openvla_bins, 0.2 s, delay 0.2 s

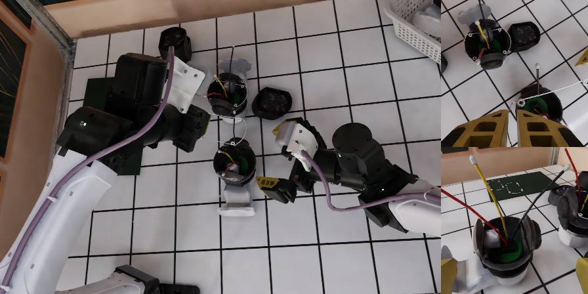R 93 17 786, -82 -15 55, 36 -88 31, 92. L -38 -52 741, 49 -14 86, 82 42 -39, 4. Camera 877, -20 -37 -91

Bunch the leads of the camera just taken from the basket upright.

128 128 127 128 128 127 253 128 128 128 129 128 128 0
